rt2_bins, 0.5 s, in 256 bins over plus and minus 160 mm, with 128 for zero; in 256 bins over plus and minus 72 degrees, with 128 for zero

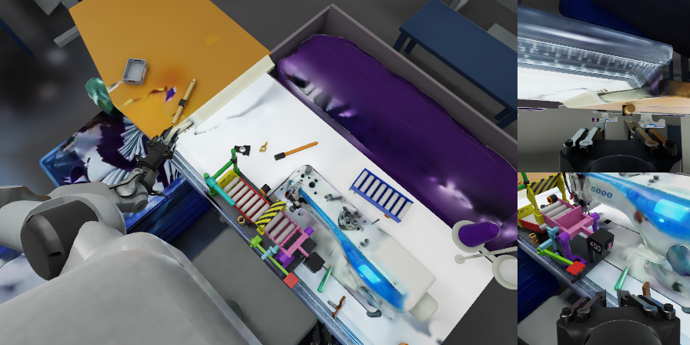R 204 -196 124, 55 51 -66, 68 -74 0, 18. L 300 560 36, 87 42 -26, -44 90 -4, 28. Camera 137 -34 1086, 24 25 -94, 73 -69 0

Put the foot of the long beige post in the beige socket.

0 128 128 128 128 128 128 201 126 132 126 129 128 128 174
